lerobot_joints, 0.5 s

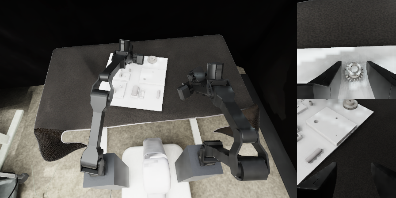R joints -4 67 44 -21 -22 -21, 331 -204 166, 68 34 -65, 45 -89 0, 38. L joints -16 152 125 -16 0 0, 651 69 30, 71 -20 -67, -26 -96 0, 28. Camera -116 7 841, 49 -2 -87, -9 -100 -2
{"right_j1.pos": -3.7, "right_j2.pos": 66.9, "right_j3.pos": 43.8, "right_j4.pos": -21.2, "right_j5.pos": -22.3, "right_j6.pos": -20.5, "right_grip.pos": 44, "left_j1.pos": -15.6, "left_j2.pos": 151.8, "left_j3.pos": 125.1, "left_j4.pos": -15.8, "left_j5.pos": -0.1, "left_j6.pos": -0.2, "left_grip.pos": 33}

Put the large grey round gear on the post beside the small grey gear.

{"right_j1.pos": -3.7, "right_j2.pos": 66.9, "right_j3.pos": 43.8, "right_j4.pos": -21.2, "right_j5.pos": -22.3, "right_j6.pos": -20.5, "right_grip.pos": 45, "left_j1.pos": -15.7, "left_j2.pos": 150.2, "left_j3.pos": 126.1, "left_j4.pos": -18.4, "left_j5.pos": -0.2, "left_j6.pos": -0.3, "left_grip.pos": 32}
